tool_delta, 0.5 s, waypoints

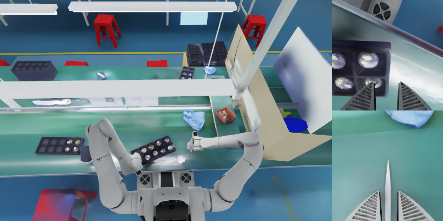R 231 1368 589, 2 94 34, 100 0 -7, 29. L -229 1313 460, -20 89 41, -89 1 -46, 41. Camera 1385, 1 82 57, 100 -2 0

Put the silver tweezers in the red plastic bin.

R503498502500500499501 L501501500500500500499
